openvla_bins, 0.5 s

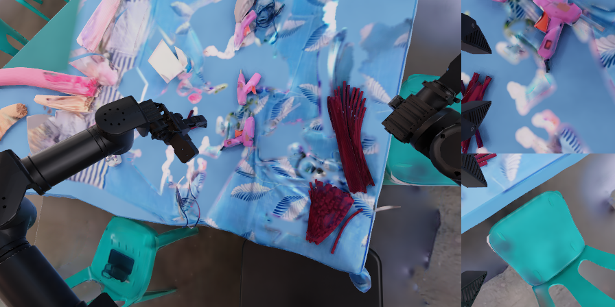R 439 -61 636, 57 -1 82, 60 69 -41, 106. L -115 -75 929, 32 -5 95, -76 58 29, 65. Camera 865, -41 -18 -90

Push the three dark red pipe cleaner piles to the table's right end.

128 128 128 128 128 128 254 65 78 186 160 119 164 152
